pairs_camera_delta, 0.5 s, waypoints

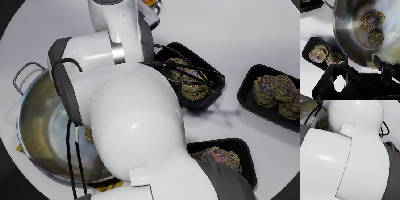R -57 -58 1103, 3 37 93, -100 -4 5, 69. Camera 1105, 0 -47 -88

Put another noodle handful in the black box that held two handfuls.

position x=-60 y=+7 z=-10 rotation rx=-5.9 ry=-3.9 rz=-4.4 grip=+1
